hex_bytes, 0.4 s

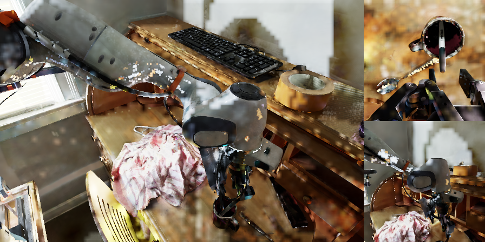R 164 570 372, 10 99 -1, -16 3 99, 38. Camera 730, 0 63 77, 100 0 0

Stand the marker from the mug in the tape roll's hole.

8107F69BC80080080090E
